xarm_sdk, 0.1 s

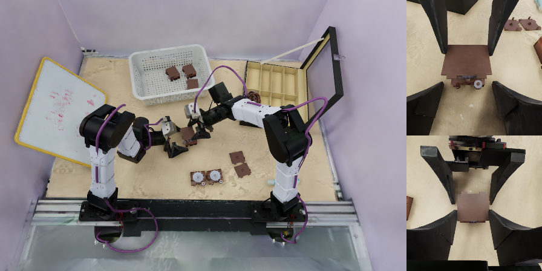R 299 17 79, -19 83 -52, 96 27 8, 56. L 290 50 21, 24 -95 -20, -97 -25 1, 87. Camera -186 12 975, 46 -4 -89, 0 -100 4
right.set_servo_cartesian([298.8, 17.5, 79.5, 171.2, -58.2, 113.1])
right.set_gripper_position(532)
left.set_servo_cartesian([289.7, 50.1, 21.0, 176.5, -78.3, -72.1])
left.set_gripper_position(828)

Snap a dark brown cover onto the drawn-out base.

right.set_servo_cartesian([301.8, 14.1, 68.1, 170.3, -56.1, 112.8])
right.set_gripper_position(138)
left.set_servo_cartesian([293.2, 49.6, 22.0, 180.6, -78.7, -75.9])
left.set_gripper_position(824)
